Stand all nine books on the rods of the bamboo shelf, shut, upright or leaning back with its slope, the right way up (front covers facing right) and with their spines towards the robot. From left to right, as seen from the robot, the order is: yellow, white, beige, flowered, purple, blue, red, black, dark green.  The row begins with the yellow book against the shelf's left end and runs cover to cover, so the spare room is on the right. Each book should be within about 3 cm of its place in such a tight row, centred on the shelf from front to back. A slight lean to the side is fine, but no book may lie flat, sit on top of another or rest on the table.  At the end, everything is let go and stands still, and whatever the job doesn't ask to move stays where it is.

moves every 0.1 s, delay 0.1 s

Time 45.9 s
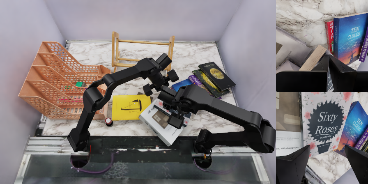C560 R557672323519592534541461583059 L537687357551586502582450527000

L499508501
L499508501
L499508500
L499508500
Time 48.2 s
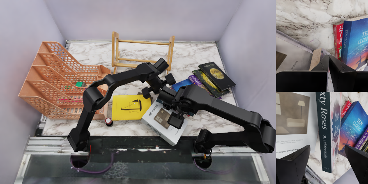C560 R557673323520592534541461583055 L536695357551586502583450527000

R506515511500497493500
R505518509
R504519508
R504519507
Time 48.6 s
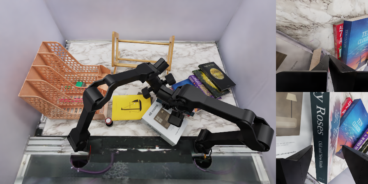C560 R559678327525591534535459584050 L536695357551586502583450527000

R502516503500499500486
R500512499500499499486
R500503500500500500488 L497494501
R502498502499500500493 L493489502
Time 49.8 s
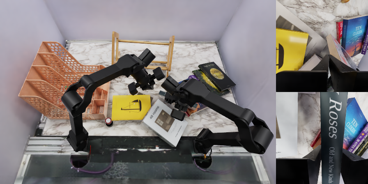C560 R563678334525591534535459584020 L518677353551586502582450526000

R499500500500500500482
R500499500500500500482
R500499501500500500482
hold
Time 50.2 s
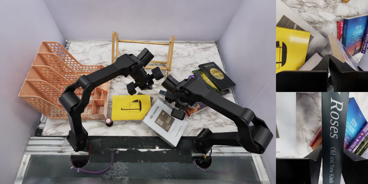C560 R563678335526591533535459585018 L517676352551586502582450526000

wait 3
L496500492499499499517
L493500485499498498517
R499494501501500501490 L488501469498497495530
R498488502 L484501456498496492514
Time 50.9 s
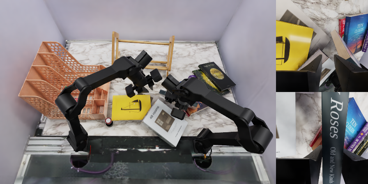C560 R563678335526591533535459584018 L515676348553585502581449528022

R492482511504503504490 L484500444500496490525
R487480519507506507490 L486498439502496488514
R481479530510509511490 L490498437505497486525
R476478537512511513490 L494500436508498484514
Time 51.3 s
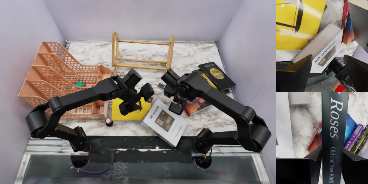C560 R559671340521590538542456580018 L509676325565576505571437532055

R475479540512512514490 L501510449512498483508
R475479539511511515490 L505520463515497483500
R476479540511511514490 L506526482516495486500
R475479540512511514490 L507526492515494488500
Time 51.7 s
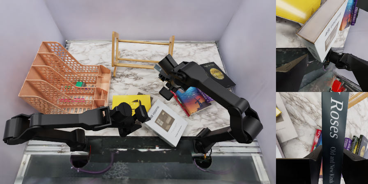C560 R550665354513587548560454566018 L509681308578560517556420523066

R480484532509509512490 L504524500514494490500
R486488524507507509490 L501522501514494491500
R493494512504504504490 L500512502509496495500
R498498504 L500504501503498499500
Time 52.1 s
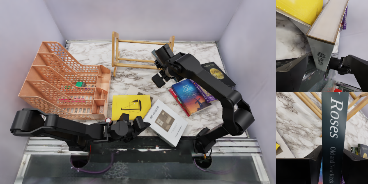C560 R542659368506581558575457551018 L512692307585540535540409509066

hold
hold
hold
hold
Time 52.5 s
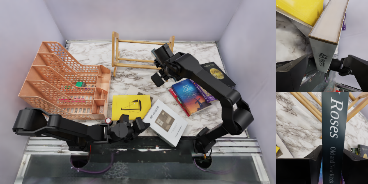C560 R541659369507580559575457550018 L512693307584540536541409508066

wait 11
R496498505501501502490
R494496511502502504490
R489494522504504506490
R484493529506506508490
R480492536507508511490
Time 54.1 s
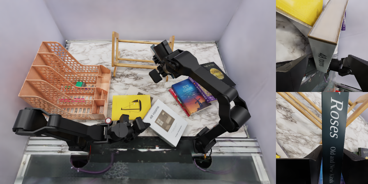C560 R538658375504578562579460545018 L512693307584540536540409508066

R478493539508509512490
R477497541507510513490
R477501540506510514490
R476508537505510514490
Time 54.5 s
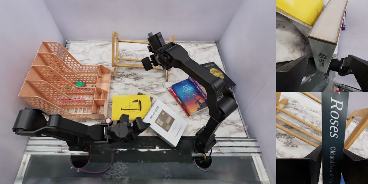C560 R530656389501572569589467532018 L512693307584540536540409508066

R475513536504511514490
R475521533502511514490
R475526530500510514490
R477529526500509514490
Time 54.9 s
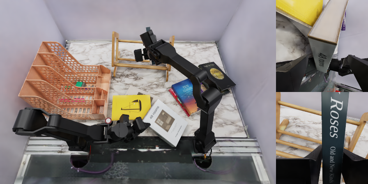C560 R520662403499568573597484516018 L512693307584540536540409508066

R478529522499509514490
R483524517499507511490
R487519513499506508490
R493514507500503504490
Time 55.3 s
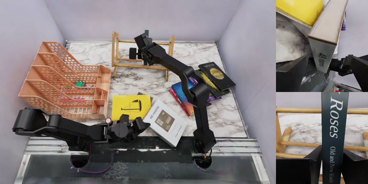C560 R511674413497569573600503502018 L512693307584540536540409508066

R497511502
R500506500500500500514
R500502500500500500512
R500501500500500500511
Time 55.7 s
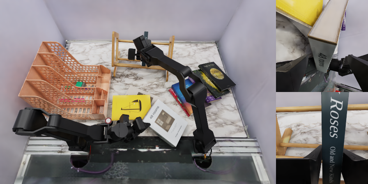C560 R510677414496568573600505500026 L512693307584540536540409508066

hold
R500502499
R500503499
hold
R497501500
R495500501
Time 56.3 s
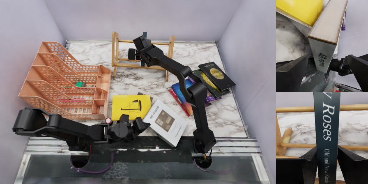C560 R510677415496568573600505500027 L512693307584540536540409508066

R493499501
R493500500
R496501500
hold
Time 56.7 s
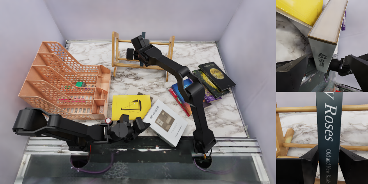C560 R507677415496568573600505500027 L512693307584540536540409508066

hold
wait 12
R499494493 L508505502499503500500
R499490487 L516509505498506500500
R497481473499499501500 L519510506498505499500
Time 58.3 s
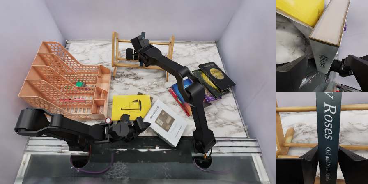C560 R507677414496568573600505500027 L513694307584541536541409508066

R496476463 L518509506
R516481465494494496500 L518508507
R537490472489489491500 L518507507
R556501483487486487487 L510508504500500500485
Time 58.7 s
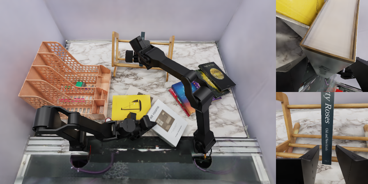C560 R510668400494572570600503505027 L521698310586541531541409508066

R560507488487484486487 L502509501500500500485
R561510490488484486480 L499503499500500500494
R563510490489484487491 L500498499499500499500
R562509488490484487495 L501494499498500498495
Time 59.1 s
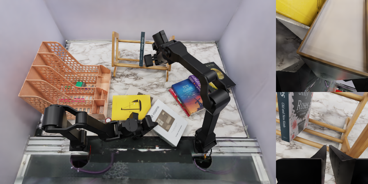C560 R535669395495584554596488527002 L523700310586540531540408508051

R561510487490484488500 L502492499498500498495
R561510487490484488500 L503488500498500497493
R561511487490484489500 L503486501498500496495
R561511486491484489500 L504486502499500497495
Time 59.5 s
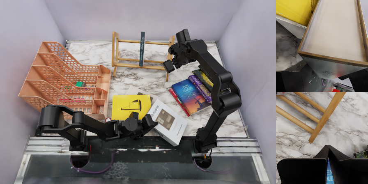C560 R560672389498592540585480549000 L524697310587539530537408510045

R561511485492484490500 L505486501
R561512485492484490500 L503492501500500500460
R561512485492483490500 L501496500500500500460
R561513484492483490500 L500498500500500499460
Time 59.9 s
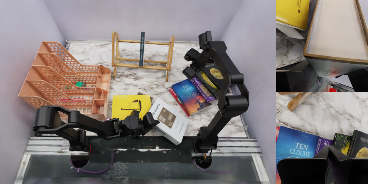C560 R586676383503596529568477570000 L525693310588538529536407511041

R560513484493483491500 L501498500500500499460
R560515483493483491500 L501499500500500499460
R560516483492483491500
R559518483492483491500
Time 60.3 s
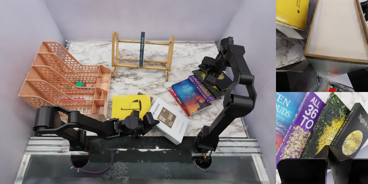C560 R610681376508598520547479586000 L525693310588537529535407511040

R559520484493483492500
R557524485492482493500
R556527486492481493500
R545526488493484494500
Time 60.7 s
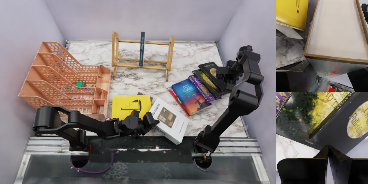C560 R631688370512598513526484595000 L525693310588537529535407511040

R535524490495487495500
R518513495497493497500
R506504499499497499500
hold
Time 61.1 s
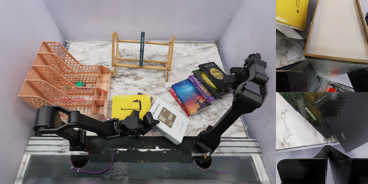C560 R646696366516598509506490599000 L525693310588537529535407511040

hold
hold
hold
L503492504493500505490
L506482507487500509490
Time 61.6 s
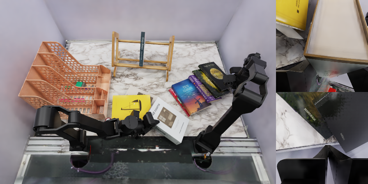C560 R646696367516598509506490599000 L525692311588537529536407512040

L507479509483499512490
L507479508483499511490
L507479509484499511490
L507481510484499511490
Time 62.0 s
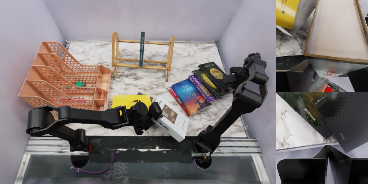C560 R646696367516598509506490599000 L527684313580556520549419532040

L509486511484499512490
L510490513484499513490
L512493513485499513490
L512494513485499513490
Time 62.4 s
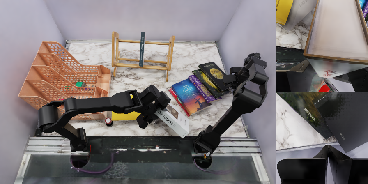C560 R646696367516598509506490599000 L531677317568573507561437548040

L512495513485499513490
L512495513485499513490
L507497507491499508514
L502499502497500503511
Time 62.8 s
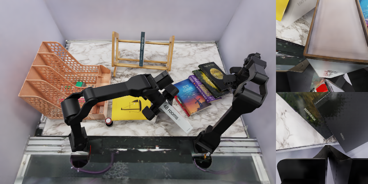C560 R646696367516598509506490599000 L535674322555583493570459559040

L500501500499500501510
hold
hold
hold
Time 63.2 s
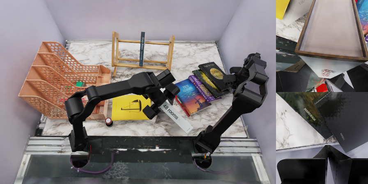C560 R646696367516598509506490599000 L536674322554584491570462560049

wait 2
L503502497506498503500
L507504494511495506500
L510504493513493508500
L510503493513493508500
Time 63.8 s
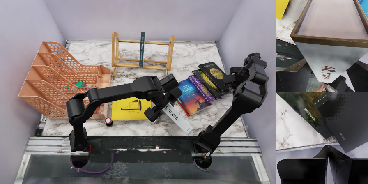C560 R646696367516598509506490599000 L537675320550586499570460559049

L509503493513493508500
L509503493513493507500
L509503493513493507500
L510503493513494508500
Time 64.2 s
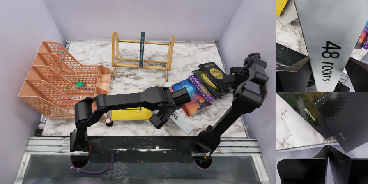C560 R646696367516598509506490599000 L542677316539589522569456558049

L510504493513494508500
L509503493514493508500
L505501496508495505460
L501500499503499501460
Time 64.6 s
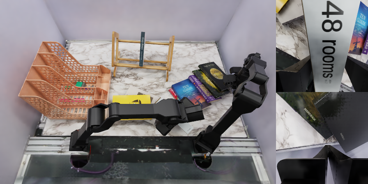C560 R646696367516598509506490599000 L545678313527587541569453555044

L501500501500500499461
L500500501500500500462
L500499500500500500462
hold
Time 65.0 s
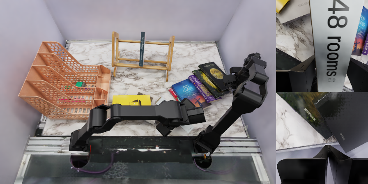C560 R646696367516598509506490599000 L545679313526587541569453555039

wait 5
L499493501
L498486503500501501490
L490479513502503503490
L482477523503505505490
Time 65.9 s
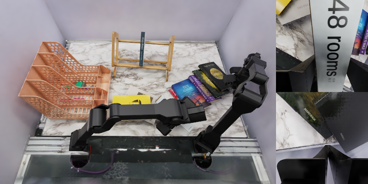C560 R646696367516598509506490599000 L545675314526587542569453554039

L474478533504507507490
L470477537505509508490
L468477539505509509490
L468477538505509509490
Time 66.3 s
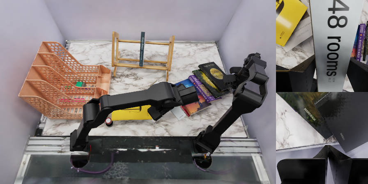C560 R646696367516598509506490599000 L534665329523587544579457544039

L468478538505509508490
L467478538506510508490
L467479538506509508490
L467479538506509508490
